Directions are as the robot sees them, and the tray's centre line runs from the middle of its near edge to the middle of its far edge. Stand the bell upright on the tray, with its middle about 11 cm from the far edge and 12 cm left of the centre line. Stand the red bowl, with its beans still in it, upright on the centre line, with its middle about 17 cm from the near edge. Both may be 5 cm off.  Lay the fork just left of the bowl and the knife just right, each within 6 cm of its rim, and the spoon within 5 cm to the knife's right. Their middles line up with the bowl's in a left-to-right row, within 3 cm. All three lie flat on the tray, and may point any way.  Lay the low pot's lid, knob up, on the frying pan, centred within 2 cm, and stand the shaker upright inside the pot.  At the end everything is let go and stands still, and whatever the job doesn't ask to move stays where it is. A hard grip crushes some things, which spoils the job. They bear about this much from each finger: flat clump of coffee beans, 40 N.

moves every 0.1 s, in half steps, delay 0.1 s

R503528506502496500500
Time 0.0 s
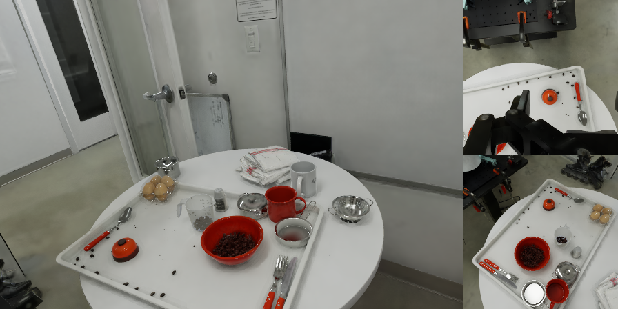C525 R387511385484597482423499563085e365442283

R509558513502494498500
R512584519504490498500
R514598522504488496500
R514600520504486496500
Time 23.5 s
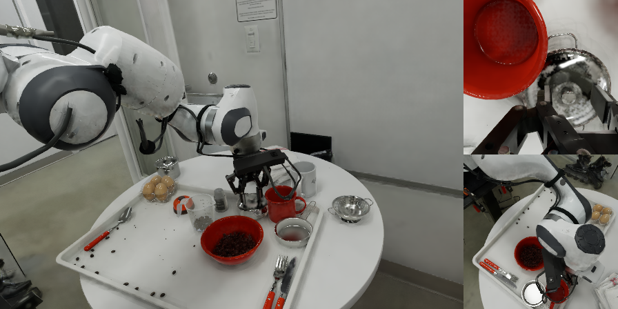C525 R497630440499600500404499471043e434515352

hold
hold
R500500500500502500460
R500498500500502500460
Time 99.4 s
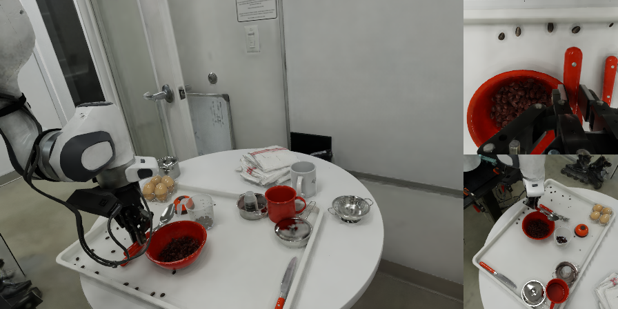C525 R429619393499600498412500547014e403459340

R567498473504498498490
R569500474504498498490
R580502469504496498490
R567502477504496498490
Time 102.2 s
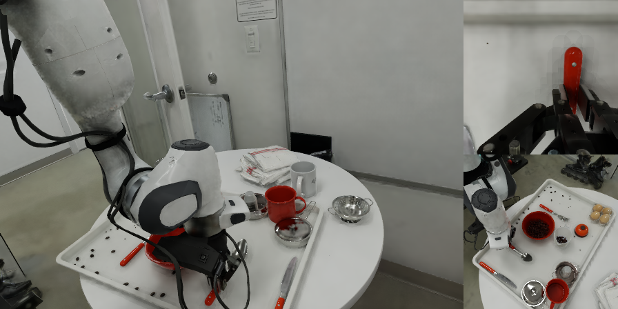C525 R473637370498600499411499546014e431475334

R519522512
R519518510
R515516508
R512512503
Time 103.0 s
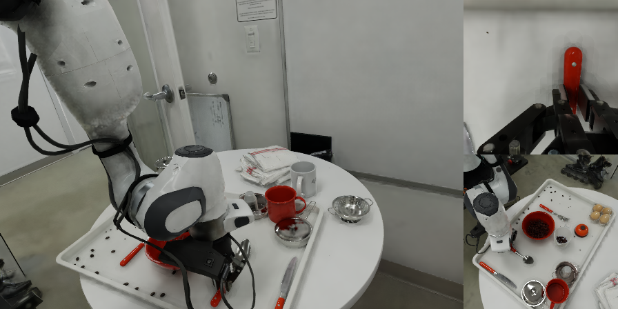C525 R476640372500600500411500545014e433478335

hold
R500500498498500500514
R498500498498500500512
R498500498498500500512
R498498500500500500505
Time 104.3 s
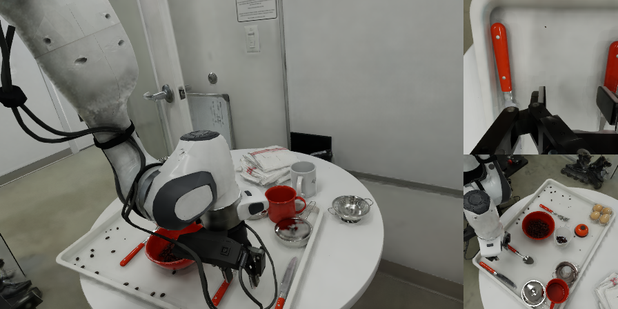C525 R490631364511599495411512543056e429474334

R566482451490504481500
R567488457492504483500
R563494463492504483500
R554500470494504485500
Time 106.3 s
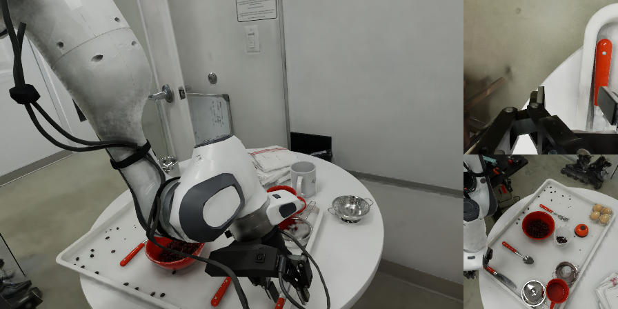C525 R512628350529595485415533542056e429479341

hold
hold
hold
R504514496
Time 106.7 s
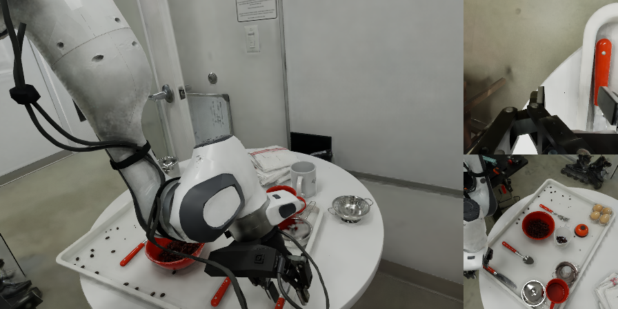C525 R511628350529595485416533543056e429480341

R507526495
R511534493
R513532495
R515528496
R515524496
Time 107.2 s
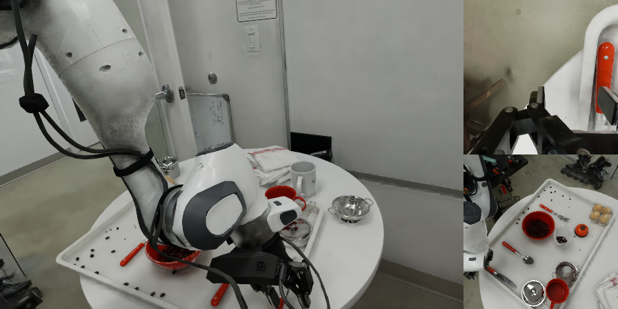C525 R512632349529594484416533542056e430482342

R512522497
R510516499
R508516501
R506518503
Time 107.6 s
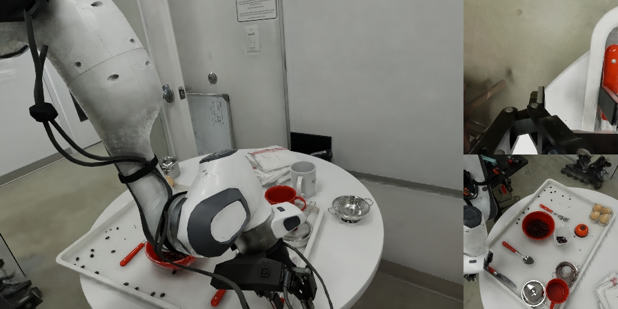C525 R513635348529594484416534542056e431485343

R504518502
R502516502
R502512502
R502508502
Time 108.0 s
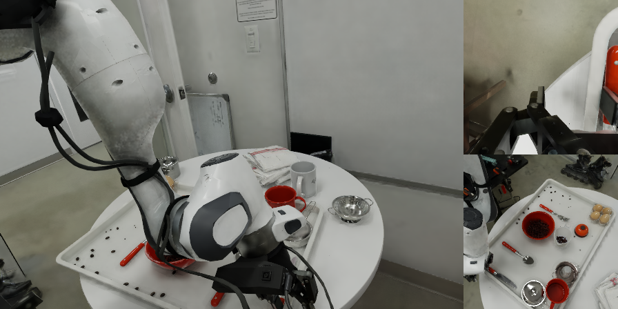C525 R514637348530594483416534542056e432486343

R502504504
R502502504
hold
hold
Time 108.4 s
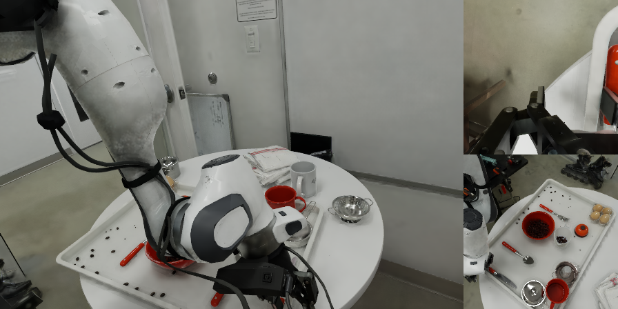C525 R514637348529594484416533543056e433487343

hold
hold
hold
hold
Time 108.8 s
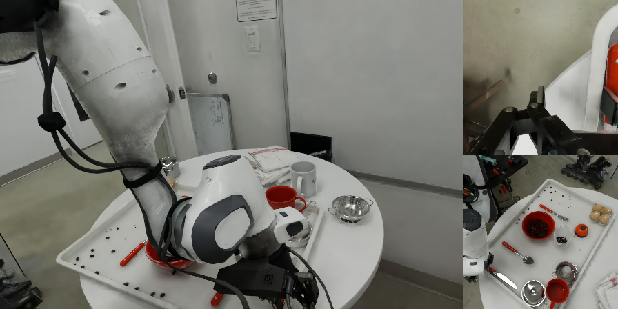C525 R514637349529594485416533543056e433487342

hold
R497498510
R494498517
R491498525
R487498529
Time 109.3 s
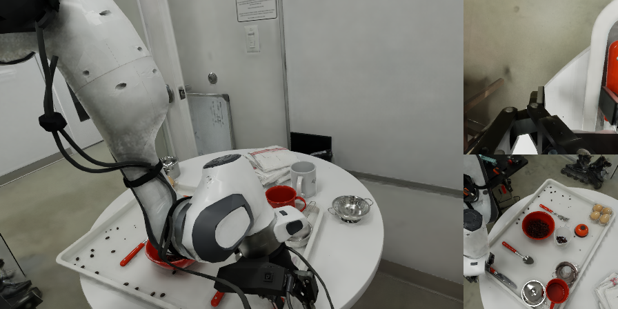C525 R514637351529595486415532543056e433487342

R484498530
R484498530
R485496524
R486496519
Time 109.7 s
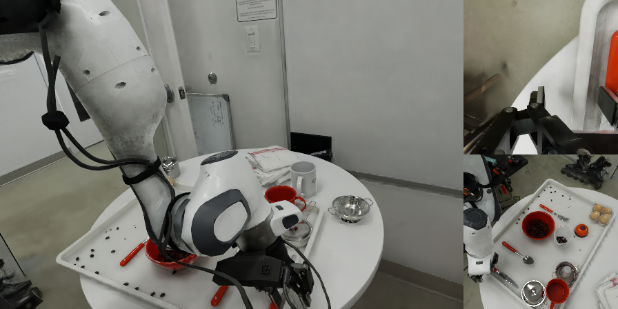C525 R513637355529595487415532541056e432487344

R487480509496506500500
R487464505496506500500
R480448498499504506500
R471436493501504510500
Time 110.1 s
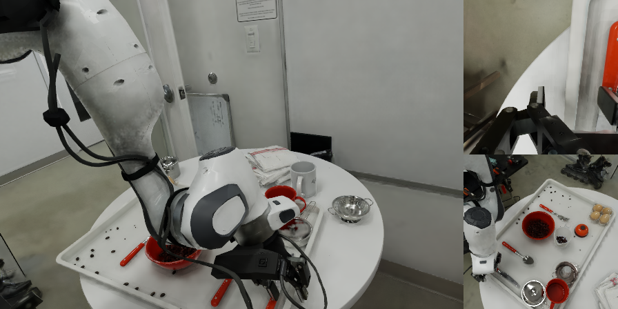C525 R513635358530595487415532541056e431485343

R453448487505502523500
R444464482511498531500
R444478478512496534500
R458484477509496525500
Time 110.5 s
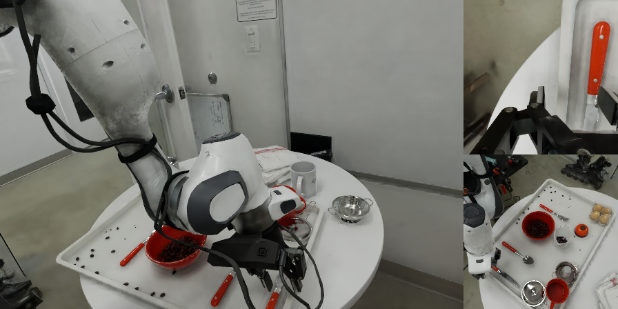C525 R508630358519598492412521542056e433479335

R460488479506498521469
R457494487504498519469
R453496493506498521472
R453496493506496521481
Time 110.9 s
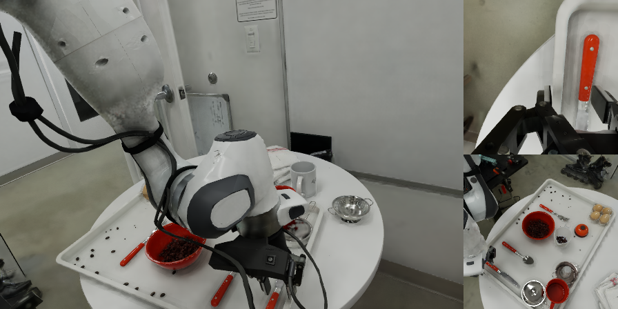C525 R506630356511599497410511542035e437476326

R457496487506496521490
R462494484504498519500
R467494486502498514500
R471494489499500510500
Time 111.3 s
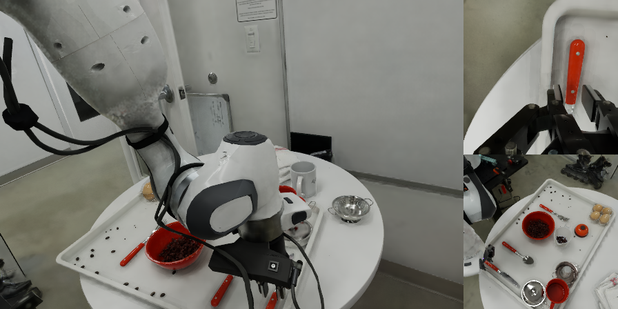C525 R503630356503600501409502540024e439476321

R473496493497500508500
R475496493497500506500
R477496493497500506500
R479496492495500506500
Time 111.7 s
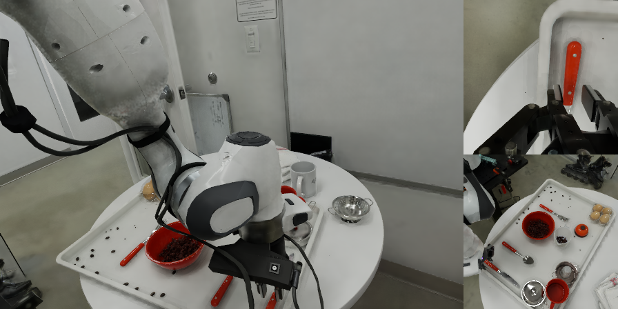C525 R502630356501600501408501540024e439476320

R481494492
R487494494
R492496497
R496498498
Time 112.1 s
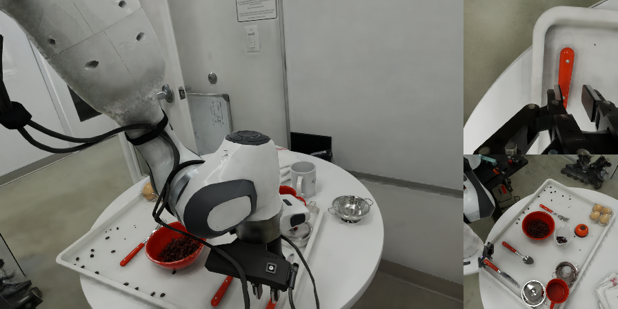C525 R500629355499600500408499540024e439475320

hold
R502502496
R504502498
R504502498
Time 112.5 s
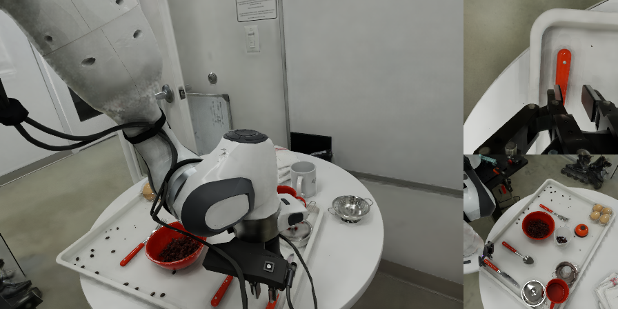C525 R499629355499600499408500540024e438474320

R504502500
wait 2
R504502502
R504502502
R507518509502504498500
R509530513502508498500
R512540515502508498500
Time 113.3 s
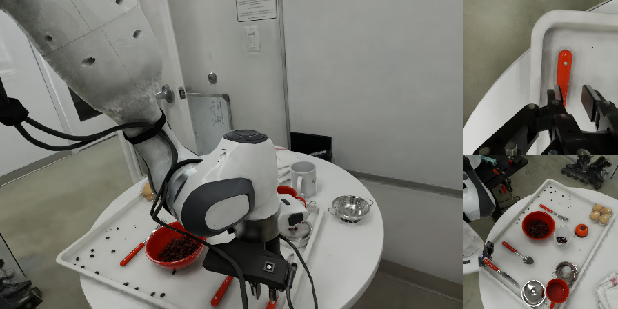C525 R499629355499600499409500541024e438475321

R512540515500508498500
R513540514500506498500
R513538510
R513536508
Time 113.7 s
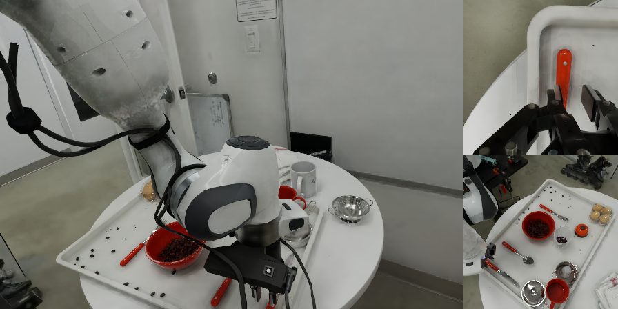C525 R499633356499600499409499542024e439477322

R513536508
R511536507
R511536507
R509532507
